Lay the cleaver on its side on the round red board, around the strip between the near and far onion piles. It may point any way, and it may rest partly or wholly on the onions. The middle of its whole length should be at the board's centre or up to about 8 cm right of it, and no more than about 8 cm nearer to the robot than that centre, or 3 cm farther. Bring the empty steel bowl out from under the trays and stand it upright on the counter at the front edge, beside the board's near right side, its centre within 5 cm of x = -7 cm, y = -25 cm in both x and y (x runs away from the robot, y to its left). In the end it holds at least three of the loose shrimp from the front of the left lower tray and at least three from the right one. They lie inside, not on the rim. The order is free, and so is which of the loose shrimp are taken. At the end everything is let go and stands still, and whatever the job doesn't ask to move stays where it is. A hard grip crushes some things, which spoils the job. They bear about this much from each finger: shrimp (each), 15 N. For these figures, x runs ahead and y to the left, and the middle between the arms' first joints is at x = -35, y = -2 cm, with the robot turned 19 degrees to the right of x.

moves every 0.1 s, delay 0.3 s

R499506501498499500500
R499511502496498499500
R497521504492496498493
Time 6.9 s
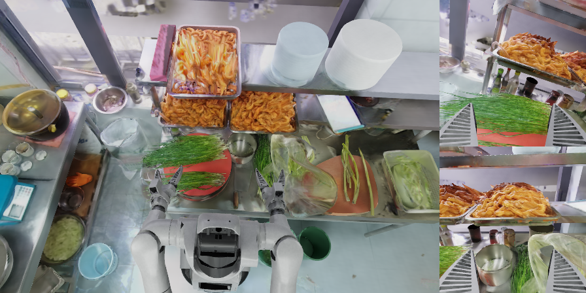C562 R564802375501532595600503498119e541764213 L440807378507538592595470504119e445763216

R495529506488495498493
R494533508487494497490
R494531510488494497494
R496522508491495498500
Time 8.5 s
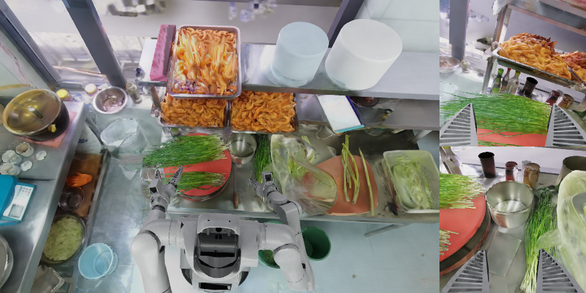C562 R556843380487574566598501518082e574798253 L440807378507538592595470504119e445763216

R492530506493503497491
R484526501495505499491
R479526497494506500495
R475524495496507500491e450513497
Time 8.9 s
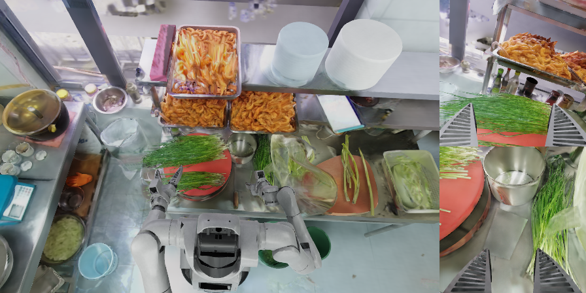C562 R552861378491587549598500518070e583800271 L440807378507538592595470504119e445763216

R472525493497508500491e447509490
R470525489496508501495
R481516490497505501500
R484513491497504501492
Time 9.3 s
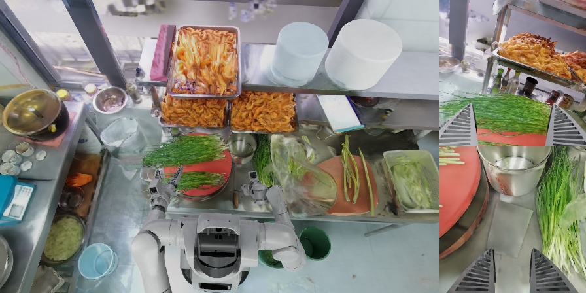C562 R545871378496589544600500509056e569804273 L440807378507538592595470504119e445763216

R486515492498504500492
R484515491498504500500
R488512493498504500500
R490510494498504500500
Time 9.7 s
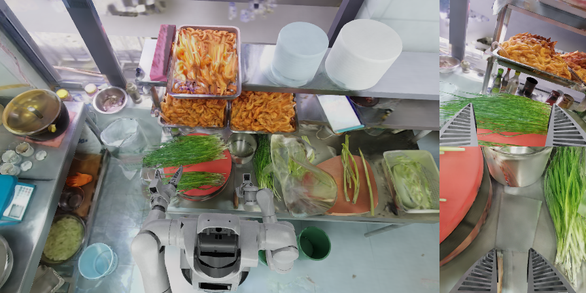C562 R538877376499591542600500502050e556805271 L440807378507538592595470504119e445763216

R492508496
R494507496
R495506496500502500500
R496506496e485497495
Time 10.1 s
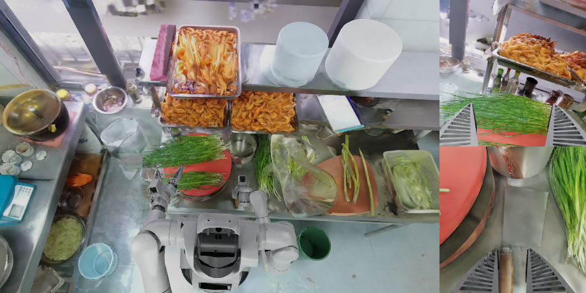C562 R533882374501592540600500497045e549804269 L440807378507538592595470504119e445763216

R496505496e482497496
R494505495498501501500
R497504497499502500500
R499504498
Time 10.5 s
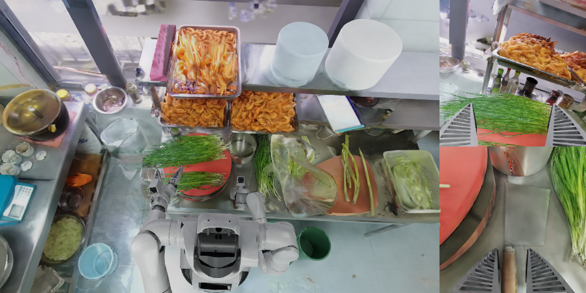C562 R531884373502592540600500495045e546804268 L440807378507538592595470504119e445763216

R499502499
R500501498e493499499
Re494499500
R499501498
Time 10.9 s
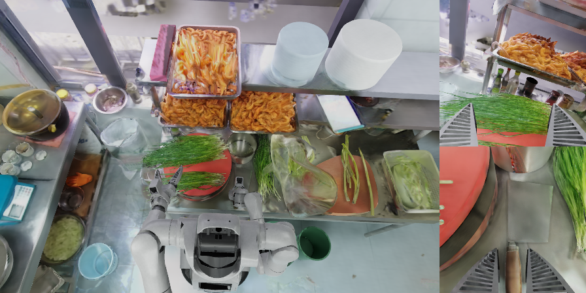C562 R529885372502592539600500493045e543803267 L440807378507538592595470504119e445763216

hold
hold
hold
hold
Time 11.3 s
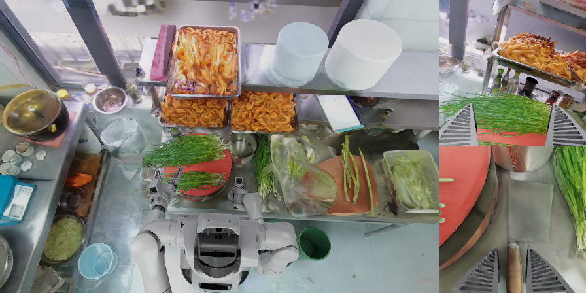C562 R529885372502592539600500493045e542803267 L440807378507538592595470504119e445763216

hold
hold
hold
hold
hold
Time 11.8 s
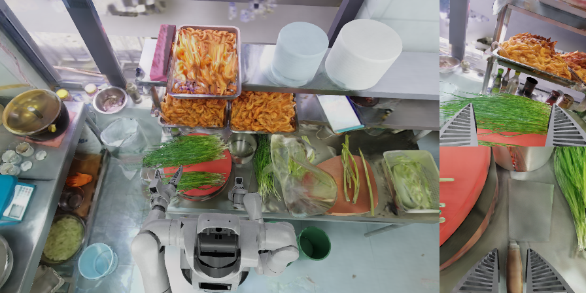C562 R529885372502592539600500493045e542803267 L440807378507538592595470504119e445763216

R501507502
R501515505499499500500
R501519508
R499517512
R498514510
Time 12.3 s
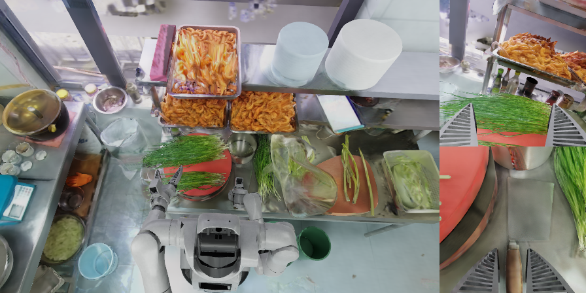C562 R529888372502592538600501493045e542803267 L440807378507538592595470504119e445763216

R499512509
R498508508
R499506507e497500504
R498502505501499500460e496500502
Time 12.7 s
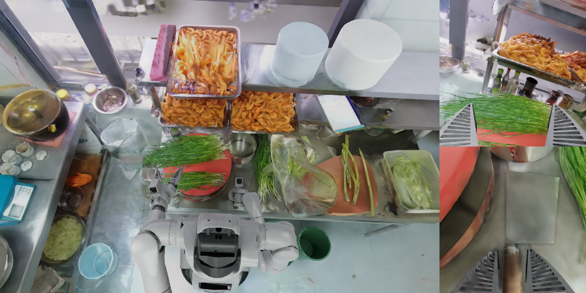C562 R530895374502593538600500493045e545804270 L440807378507538592595470504119e445763216

R496499502500499501460
R499499501500499500474
R499499501500500500475
R499499501500500500475
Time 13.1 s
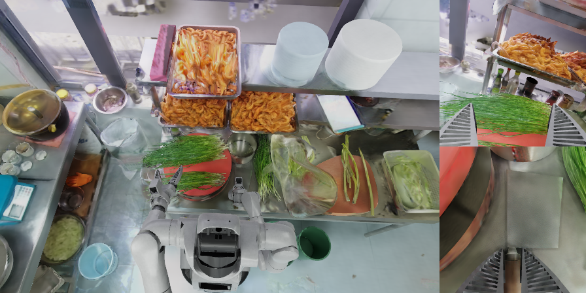C562 R530897376502592538600500494026e545804271 L440807378507538592595470504119e445763216

R499499501500500500475
R501497501500500503490
R501494501500500506490
R501488499500500512490
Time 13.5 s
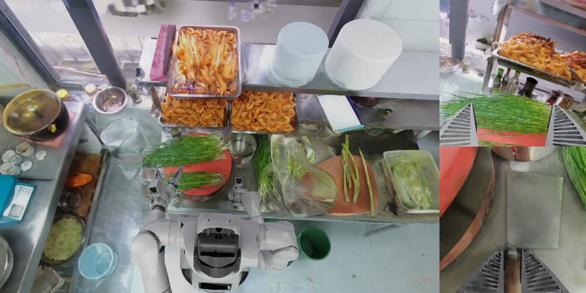C562 R529897376502592538600501494025e545804271 L440807378507538592595470504119e445763216

R500485496500499516490
R503482496501499518490
R502482495500500519490e544498493
R504482494500500519490e549496494
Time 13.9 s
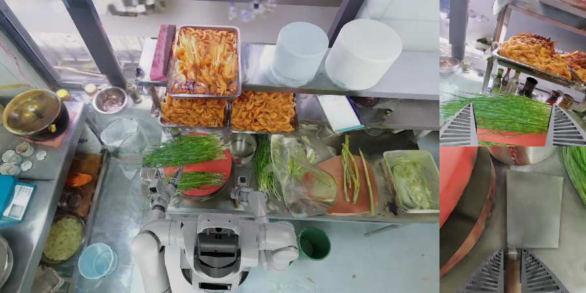C562 R530894376491592539599513494025e550805270 L440807378507538592595470504119e445763216

R508484497500500519490
R509486496500500519490
R507485495500500520490
R508485495499500520490e544486497
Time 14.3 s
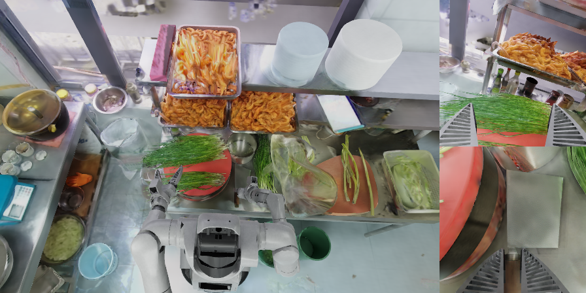C562 R529887376469586540593536495025e563804268 L440807378507538592595470504119e445763216

R510486496499501519490e542485499
R513488498500501517490
R511487497500501517490
R510490499500501513490
